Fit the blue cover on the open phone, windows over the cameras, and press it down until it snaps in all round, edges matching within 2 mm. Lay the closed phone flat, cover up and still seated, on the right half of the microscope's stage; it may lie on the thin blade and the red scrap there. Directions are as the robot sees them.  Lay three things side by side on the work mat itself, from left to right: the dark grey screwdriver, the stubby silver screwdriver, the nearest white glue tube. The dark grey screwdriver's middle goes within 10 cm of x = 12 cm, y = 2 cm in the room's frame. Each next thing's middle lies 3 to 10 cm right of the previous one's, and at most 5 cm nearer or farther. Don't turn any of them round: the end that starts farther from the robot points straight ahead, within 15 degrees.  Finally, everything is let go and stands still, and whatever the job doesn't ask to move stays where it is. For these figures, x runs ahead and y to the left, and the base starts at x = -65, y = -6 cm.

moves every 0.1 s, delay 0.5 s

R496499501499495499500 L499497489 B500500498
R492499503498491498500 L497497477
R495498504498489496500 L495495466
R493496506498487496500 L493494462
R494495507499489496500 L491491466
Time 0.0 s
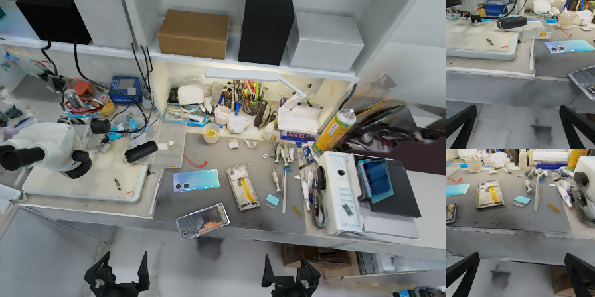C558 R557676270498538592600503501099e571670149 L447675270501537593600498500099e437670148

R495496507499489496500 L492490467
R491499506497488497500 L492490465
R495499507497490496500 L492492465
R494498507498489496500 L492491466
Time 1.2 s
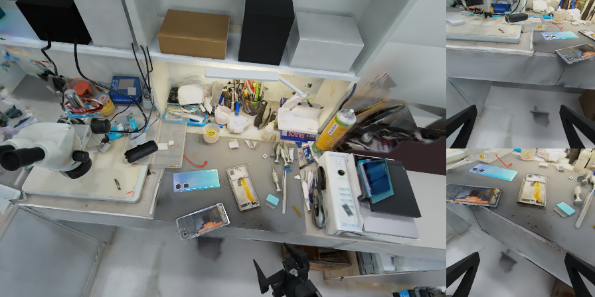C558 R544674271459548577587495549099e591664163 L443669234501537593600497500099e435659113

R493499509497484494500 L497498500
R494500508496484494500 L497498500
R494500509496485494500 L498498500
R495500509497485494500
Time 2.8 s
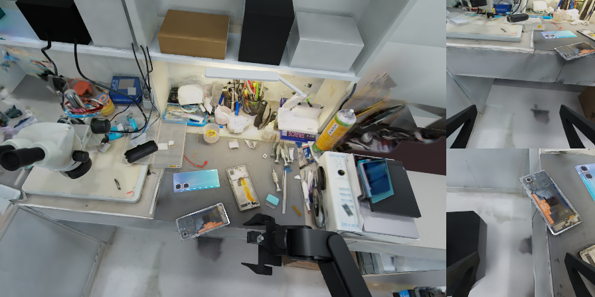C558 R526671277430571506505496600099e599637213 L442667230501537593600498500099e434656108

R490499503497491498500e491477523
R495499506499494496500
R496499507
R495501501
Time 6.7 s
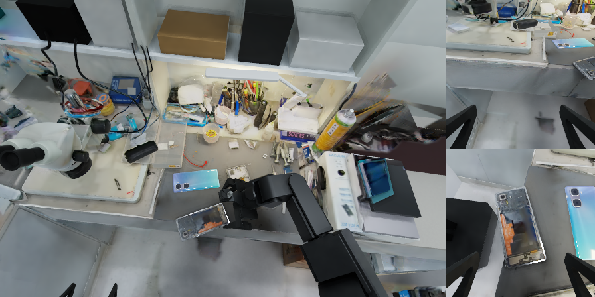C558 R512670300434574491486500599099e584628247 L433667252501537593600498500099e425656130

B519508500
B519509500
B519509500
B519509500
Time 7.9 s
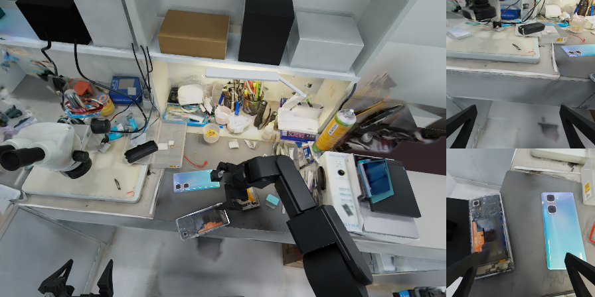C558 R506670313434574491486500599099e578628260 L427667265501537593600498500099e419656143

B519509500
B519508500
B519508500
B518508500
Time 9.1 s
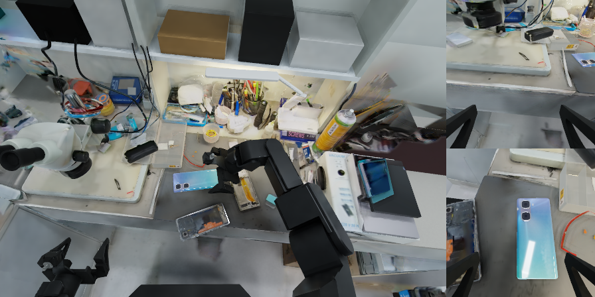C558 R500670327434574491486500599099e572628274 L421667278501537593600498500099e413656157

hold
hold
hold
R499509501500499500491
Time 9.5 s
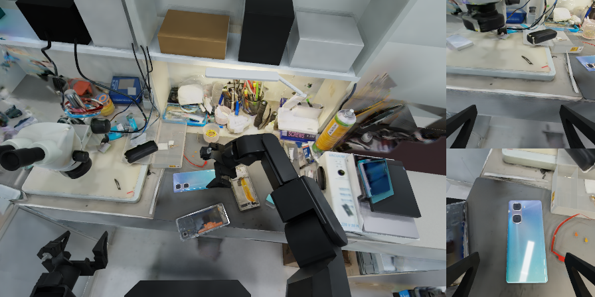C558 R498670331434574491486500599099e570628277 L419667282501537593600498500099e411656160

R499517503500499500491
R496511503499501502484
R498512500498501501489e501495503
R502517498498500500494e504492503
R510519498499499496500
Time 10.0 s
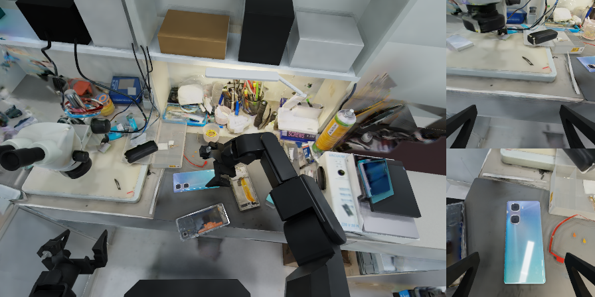C558 R498672331435576490484499599095e569628278 L419667283501537593600498500099e411656161

R509509503
R506507503
R506508502e506489503
R505508501e507487504
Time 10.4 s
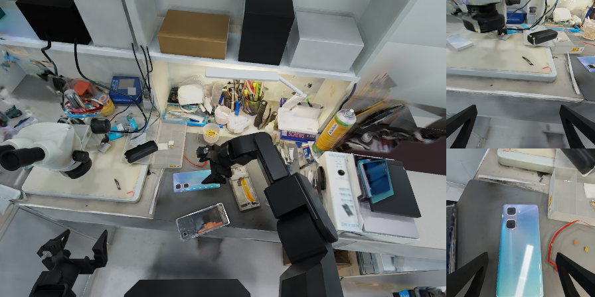C558 R494677331433574488483500599078e566629279 L419667283501537593600498500099e411656161

R511510500501500497500
R515509502501502498500
R513506500
R511506500e506495500
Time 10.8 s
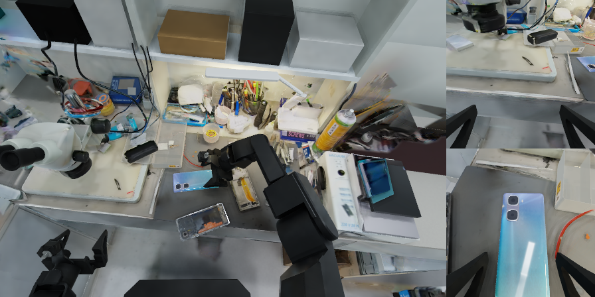C558 R494680332432572489484500599078e566627280 L419667283501537593600498500099e411656161

R511505500e506495500
R513503501
R513500503
R512500503
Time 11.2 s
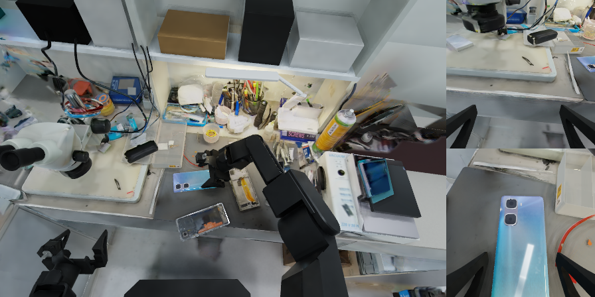C558 R494681332432573489483499599078e566625282 L419667283501537593600498500099e411656161

R509500502
R503499501
hold
hold
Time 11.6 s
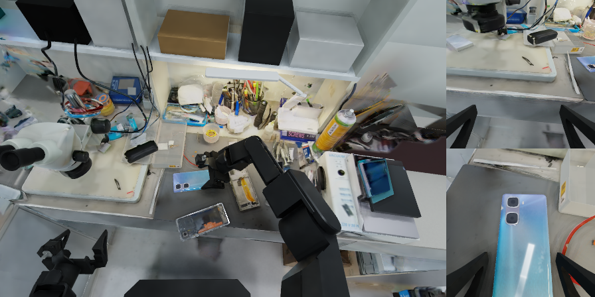C558 R494683331433573489483500599078e566625282 L419667283501537593600498500099e411656161

R501504500
R502508501
R503513501
R502513500
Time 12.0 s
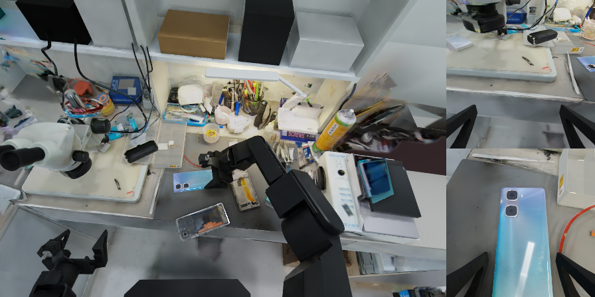C558 R496683332433574489484500599078e567624282 L419667283501537593600498500099e411656161

R499508499e497494505
R497504499e497495504
R500503498499499498492
R500503499499500499492
R500503500499501499485
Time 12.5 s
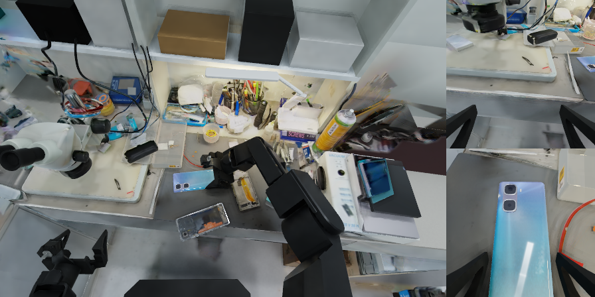C558 R498686332433574490485500599078e567624282 L419667283501537593600498500099e411656161

R498503499499500500485
R498503499500500500486
R500503499500500499492
R499501498500500500492
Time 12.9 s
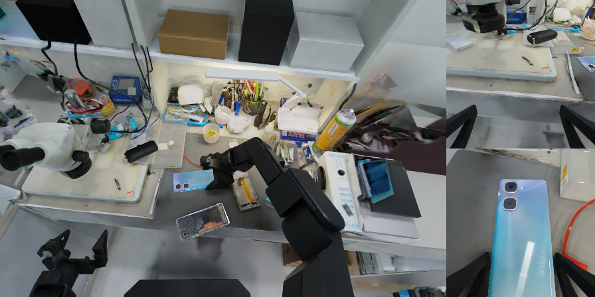C558 R498686332434574489484500599073e567623283 L419667283501537593600498500099e411656161

R498489498500500500492
R498478498
R498468498
R502465499e516485499
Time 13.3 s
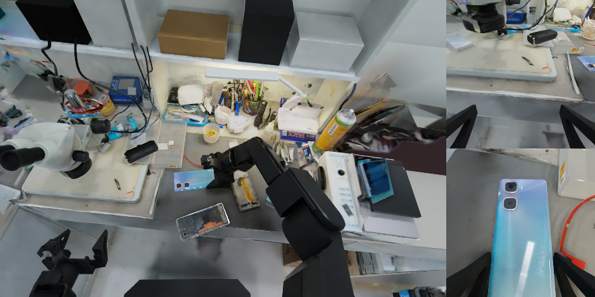C558 R498686333434574490485500599072e567622283 L419667283501537593600498500099e411656161

R506474488501496501490e520485496
R509483478503492498490
R505492468501491500490
R504499464501491501490
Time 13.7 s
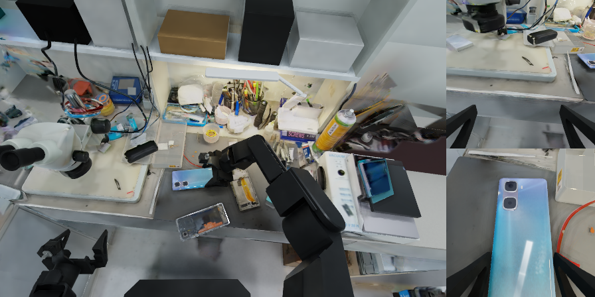C558 R496679332433574489486502599072e569621282 L419667283501537593600498500099e411656161

R502503473499494501490
R503502477499495500490e512495494
R502499480500495501490e512492496
R505497480501494500490
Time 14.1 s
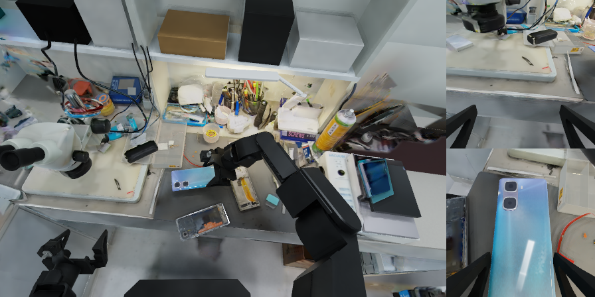C558 R499672326435575487479500598072e574619280 L419667283501537593600498500099e411656161

R505496487502496500490
R502498487501496500490
R503499488501497500490
R503500487e508493498
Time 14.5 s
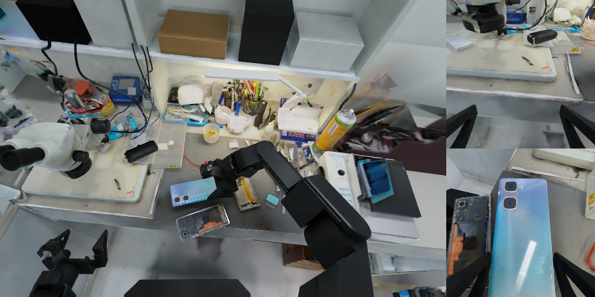C558 R499675316436574480472502596072e578619277 L419667283501537593600498500099e411656161

R504502487500498500490e508491498
R506501487500496499490
R502495494501497500490
R502494495
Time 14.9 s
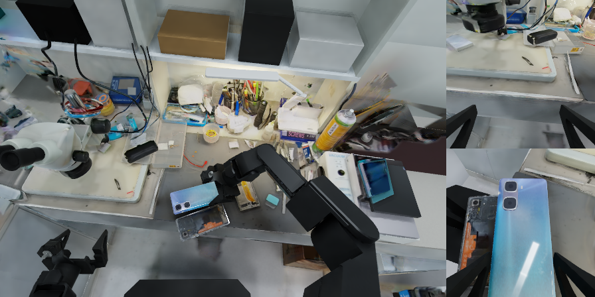C558 R500674313436574479468500595072e581618276 L419667283501537593600498500099e411656161

R503495497
R503496498
R501496498
R501496499
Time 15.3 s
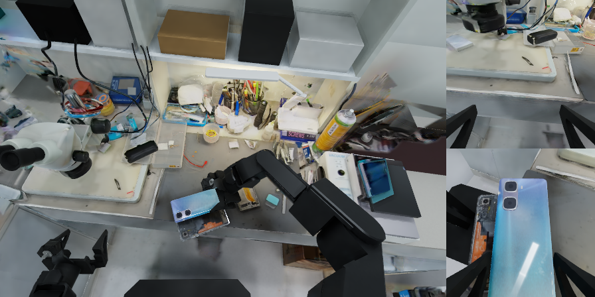C558 R500676308437574476466501594072e582617276 L419667283501537593600498500099e411656161

R501496498
R501496499
R502496499
R501497500
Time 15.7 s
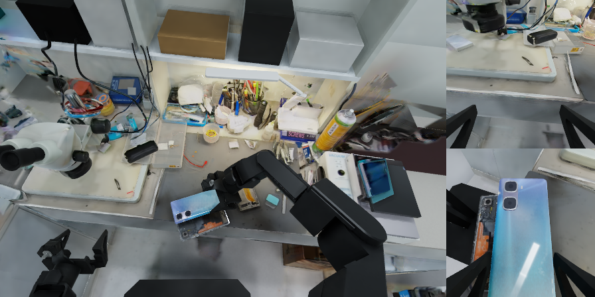C558 R501676308438574476465501594072e583617275 L419667283501537593600498500099e411656161

hold
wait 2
R503502492
R506504483500499500490
R509507476
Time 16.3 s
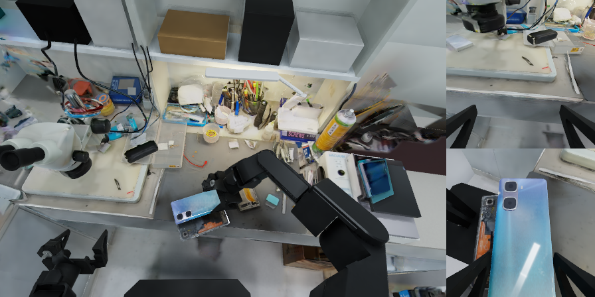C558 R501675307438574476465501594072e584616275 L419667283501537593600498500099e411656161

R509512472
R505509480
R503510489
R500512495500499500490
R500511494e500502499
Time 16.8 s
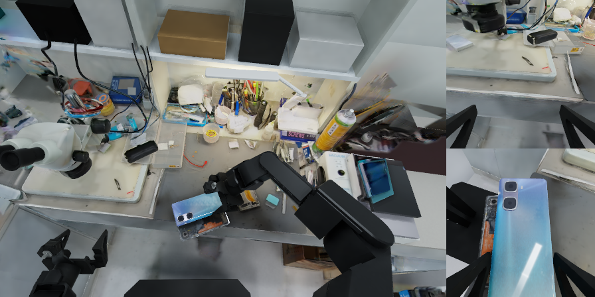C558 R503675304437575477465499594072e586616273 L419667283501537593600498500099e411656161

R498511496e498502500
R501513498
R500508500
R499508500
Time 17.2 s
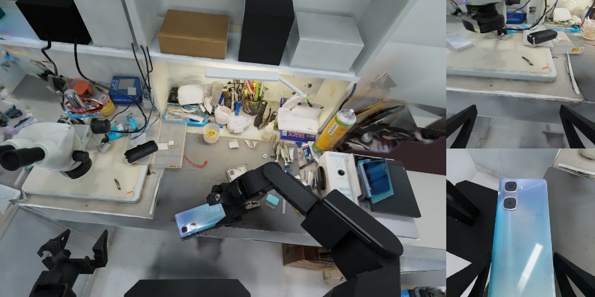C558 R505678299438575476463500593072e589618269 L419667283501537593600498500099e411656161

R497510499
R498512499
R497512498
R496512498
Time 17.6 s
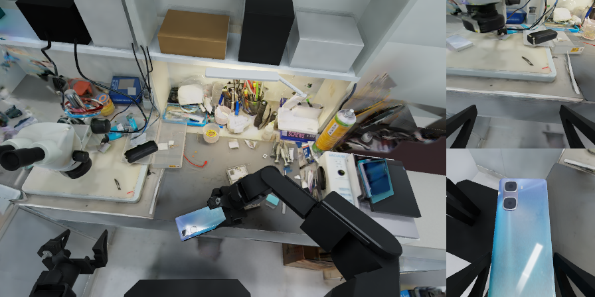C558 R505681298438575475463500593072e589619269 L419667283501537593600498500099e411656161

R494511498
R494510498
R494509497
R495509497
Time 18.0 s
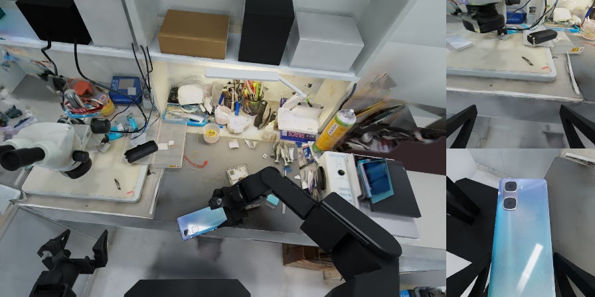C558 R507683298439575476463500593072e589619269 L419667283501537593600498500099e411656161

R495509496
R495509496
R495509496
R496508497
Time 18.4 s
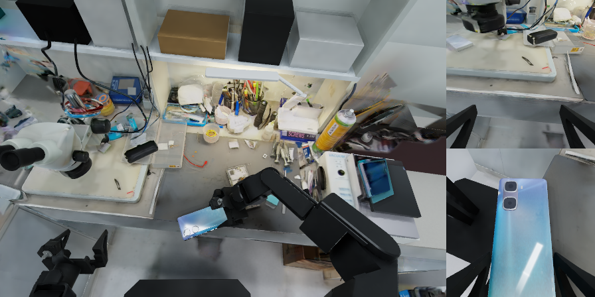C558 R506683298438574476463499593072e589620269 L419667283501537593600498500099e411656161

R499506497
R500503498
R500503498
R500503498
R500503498
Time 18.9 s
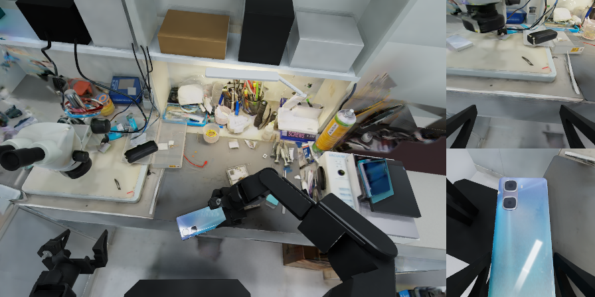C558 R505685298437574476464500593072e588621269 L419667283501537593600498500099e411656161

R500503498
R500503498
R500503498
R500503498
R500503498
R500503498
R500496498
R500488498
R499481502
R498474509
R495469519503499502490
R493468526504500502490
R493472526503500502490
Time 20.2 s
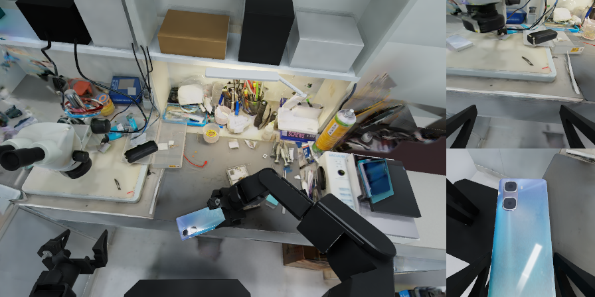C558 R505684297439575474464503593072e587620269 L419667283501537593600498500099e411656161

R491475522502499502490
R492480515502500502490
R495485510503500502490
R497487505502499502490
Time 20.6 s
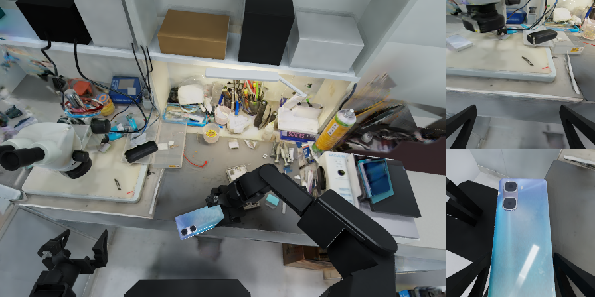C558 R505679301439575475465503593072e587618271 L419667283501537593600498500099e411656161

R497488505e501490504
R497488505
R498487507
R499489506
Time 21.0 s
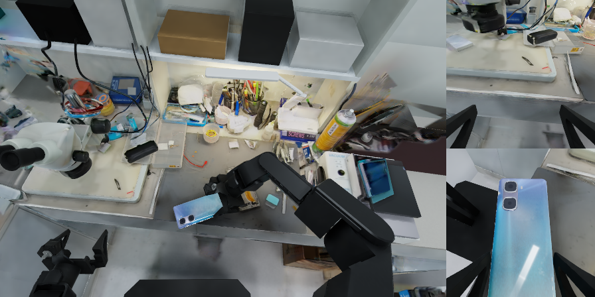C558 R503676305439575475464502593072e585615275 L419667283501537593600498500099e411656161

R499492502
R499495500
R499497500
hold
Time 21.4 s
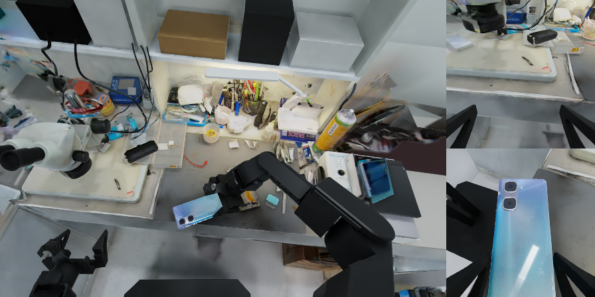C558 R503675305439575475463502593072e585614275 L419667283501537593600498500099e411656161

hold
hold
hold
hold
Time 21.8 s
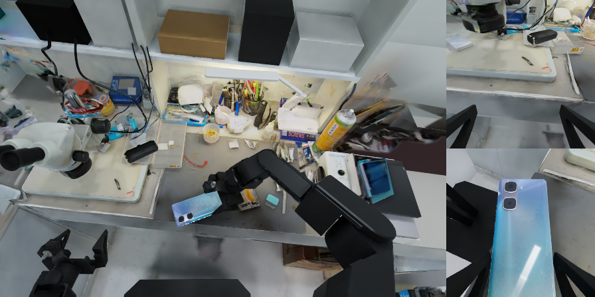C558 R502673306439575475463501593072e585613276 L419667283501537593600498500099e411656161

R487500503500503500490
R475500506500505500490
R466501506500503500490
R458499505499503501490
R460500507500504501490
R464502509500505500490
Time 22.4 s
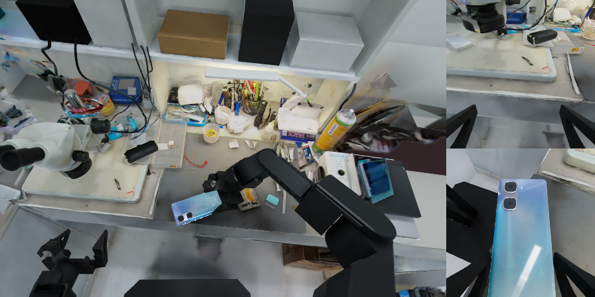C558 R501673307437575478467500594072e583613277 L419667283501537593600498500099e411656161

R464503509499505500490
R463503507500504500490
R462502507500505500490
R462502507499505500490
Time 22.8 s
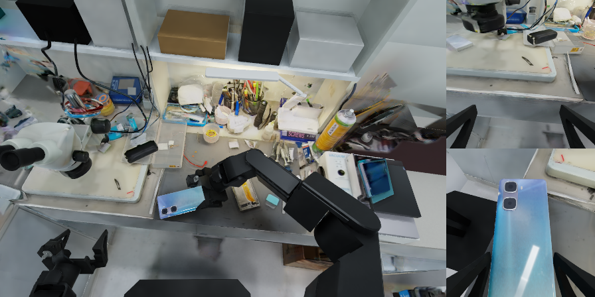C558 R485672311435574483474500597072e576615281 L419667283501537593600498500099e411656161

R462503506499505500490
R462504506499505500490e470514505
R462504505498505500490e469515504
R461504507498507501490
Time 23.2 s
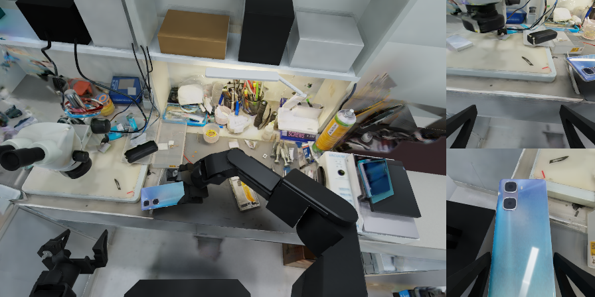C558 R473672314434575489482499598072e568618285 L419667283501537593600498500099e411656161

R462505505499506501490
R462504505499505500490
R463505506499505500490
R464504506499506500490
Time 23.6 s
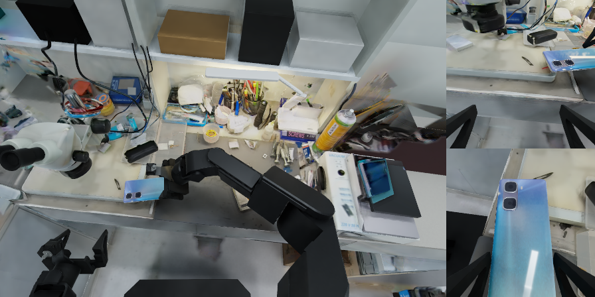C558 R459671318434575494490499599072e557620288 L419667283501537593600498500099e411656161

R469505505499506500490
R474505504499504500490
R480506502499503500490
R485509501
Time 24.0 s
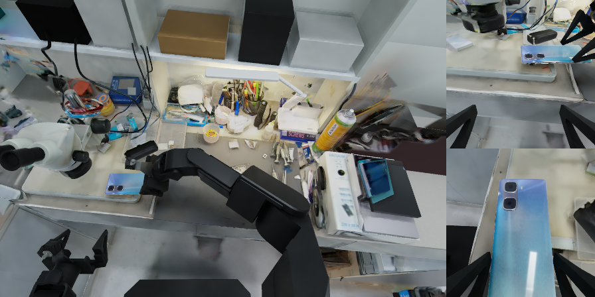C558 R443672322433574500499499600072e544623290 L419667283501537593600498500099e411656161

R488511499
R489513498
R490513496
R491512495
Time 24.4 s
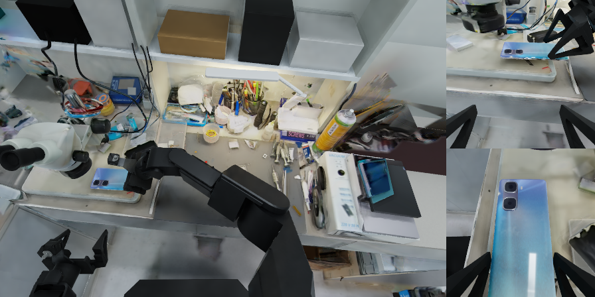C558 R435672324433574504504499600072e536624291 L419667283501537593600498500099e411656161

R493513495
R495514495
R496515495
R496512494
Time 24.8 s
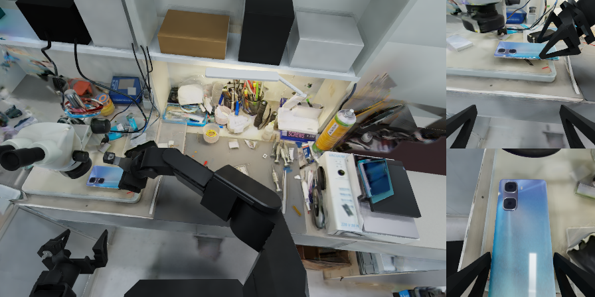C558 R432673326433574505506499600072e532624291 L419667283501537593600498500099e411656161

R496509494
R496506494
R496505494
R496505494
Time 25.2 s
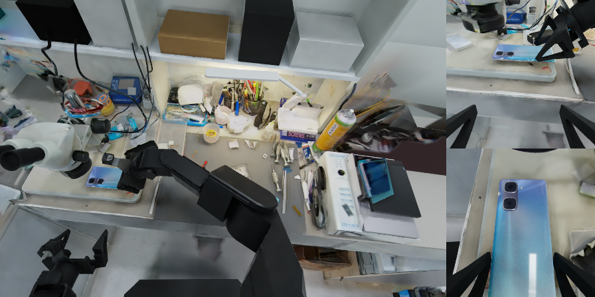C558 R431676326433574505506499600072e531624291 L419667283501537593600498500099e411656161

R496506494499499499516
R497505495499499500516
R499503497499500500512
R502505500
R502503500
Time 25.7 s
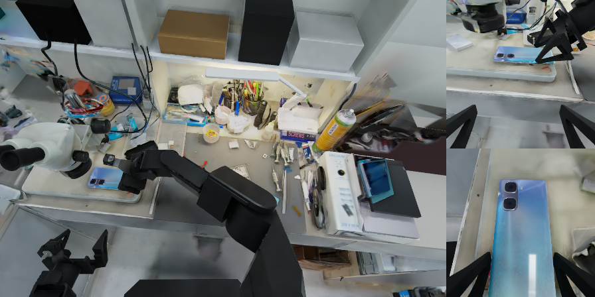C558 R431677326433574505506499600072e530624290 L419667283501537593600498500099e411656161

R502501501
hold
hold
hold
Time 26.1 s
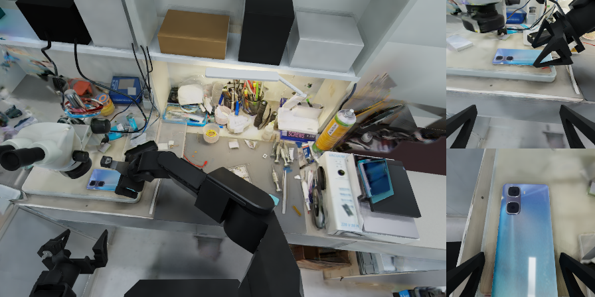C558 R429678324433574503505500600087e529625290 L419667283501537593600498500099e411656161

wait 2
R505491502
R510482504
R515475506501501501500
R524476512502504500500
R533482517501509500500
R536487517500512500500
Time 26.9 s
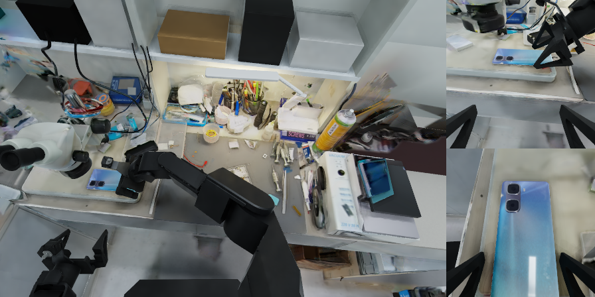C558 R430678324434575503505501600087e530625290 L419667283501537593600498500099e411656161

R532493512500511500500
R532498508499511500500
R534498507499512500500
R533496509499511500500
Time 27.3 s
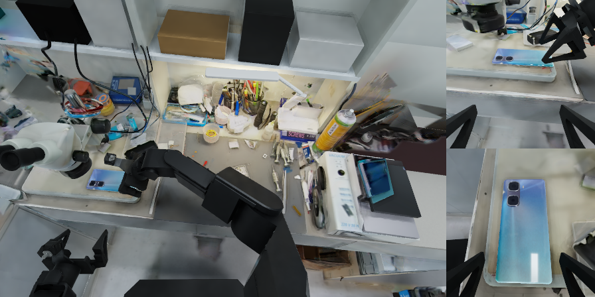C558 R436672326435575506511502599087e537626289 L419667283501537593600498500099e411656161

R535497510499511500495
R535496510499513500495e525510485
R534497508499512500490e523510485
R534498509500512500490
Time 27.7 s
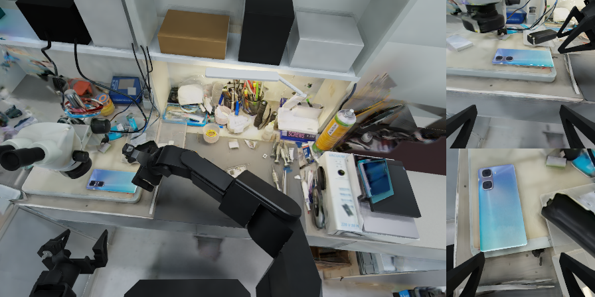C558 R451671331438577518530503595087e548628286 L419667283501537593600498500099e411656161

R537496512500513499490
R535496511500511499490
R536498510500512499490
R538498511500513499490
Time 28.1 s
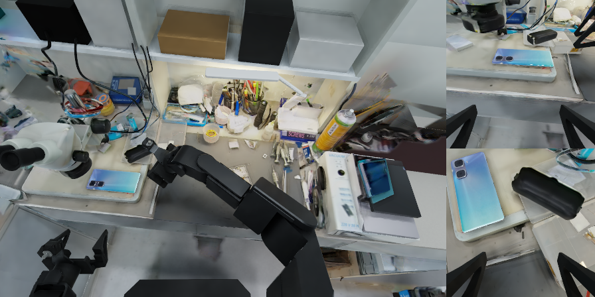C558 R463671335442577526547505588076e557631282 L419667283501537593600498500099e411656161

R535498509500511499490
R537497511499512499490
R537496511499513499490
R535497510500512499490
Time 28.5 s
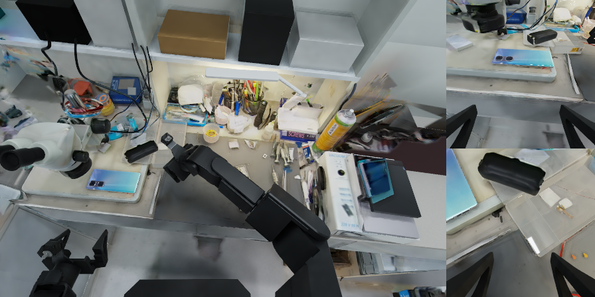C558 R474670339448578534560505580062e563632278 L419667283501537593600498500099e411656161

R537498510500512498490e513504488
R538498511499514498490e512504488
R535497510499513500490
R537496511500512499490
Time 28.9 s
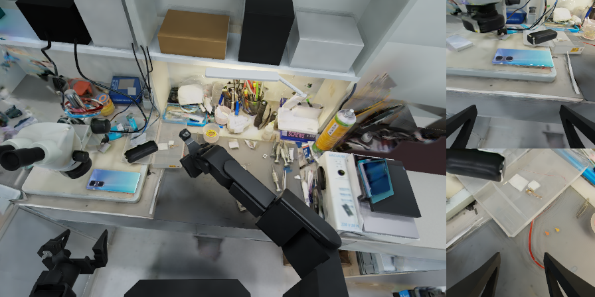C558 R487670343456580541573506568046e569633274 L419667283501537593600498500099e411656161

R540497512500513498490
R536498510500512498493
R538498510499513498500
R541499511499514498500
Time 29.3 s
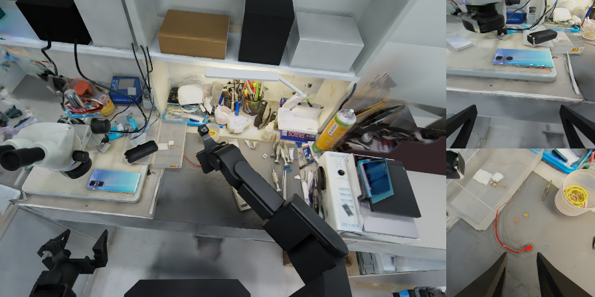C558 R499671347464581546584506554030e573634271 L419667283501537593600498500099e411656161

R539498511500512498500
R541500511499513498500
R543501511498515498500
R541500510499513498500
